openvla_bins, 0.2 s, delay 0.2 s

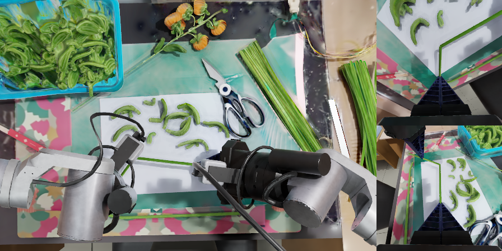R 26 82 970, -70 -4 71, 11 -99 5, 3. L -155 128 967, 1 6 100, 83 56 -4, 3. Camera 1020, 0 -5 -100

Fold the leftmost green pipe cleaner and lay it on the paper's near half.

128 128 128 128 128 128 0 136 131 128 127 126 99 0
